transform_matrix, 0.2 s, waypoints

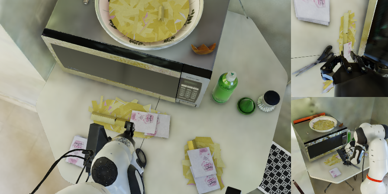R 587 -47 99, 49 7 -87, 86 14 49, 36. Camera 372 -212 1218, 31 14 -94, 38 -92 -2
matrix: -0.156 0.860 0.486 0.587 0.988 0.141 0.068 -0.047 -0.010 0.491 -0.871 0.099; gripper: 0.036

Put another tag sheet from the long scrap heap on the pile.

matrix: -0.240 0.844 0.480 0.618 0.971 0.213 0.110 -0.051 -0.010 0.493 -0.870 0.052
